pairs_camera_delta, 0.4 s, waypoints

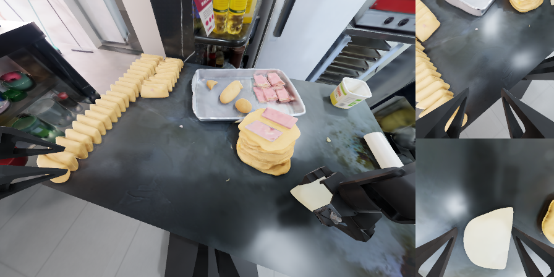R 312 179 335, -10 53 84, -38 -80 46, 99. L -314 45 242, 46 12 88, 58 71 -40, 59. Base. Camera 395, 0 -50 -87

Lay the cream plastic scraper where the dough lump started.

R: position x=+6 y=-1 z=-12 rotation rx=-1.6 ry=+1.0 rz=-0.1 grip=+1 | L: rotation rx=+0.0 ry=-0.1 rz=-0.1
